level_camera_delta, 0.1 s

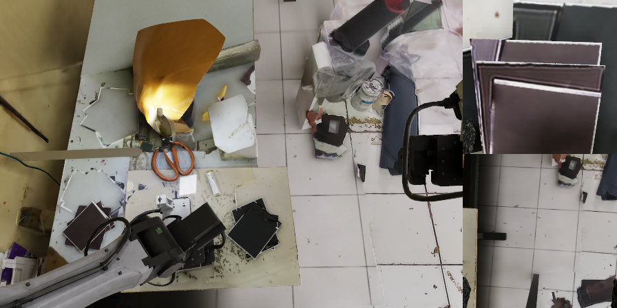R 309 494 211, -5 89 45, 100 2 5, 94. L -105 762 116, -1 98 20, 99 -1 10, 94. Camera 799, 0 92 40, 100 0 0

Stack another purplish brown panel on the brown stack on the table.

R500500500 L498508500501501500501
